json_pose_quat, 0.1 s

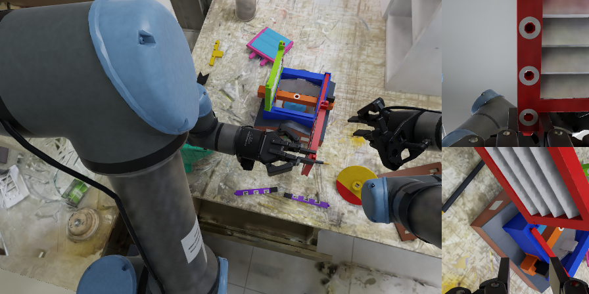R 468 -158 222, 36 53 -77, 56 53 63, 33. L 357 -56 244, -8 -100 3, 100 -8 0, 17. Camera 91 7 885, 36 21 -91, 23 -96 -13
{"right": {"position": [0.468, -0.158, 0.222], "rotation": [0.074, 0.350, 0.872, 0.334], "gripper": 0.033}, "left": {"position": [0.357, -0.056, 0.244], "rotation": [0.487, 0.511, 0.471, -0.529], "gripper": 0.017}}

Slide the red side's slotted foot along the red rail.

{"right": {"gripper": 0.032}, "left": {"position": [0.358, -0.056, 0.240], "rotation": [0.488, 0.510, 0.471, -0.530], "gripper": 0.000}}
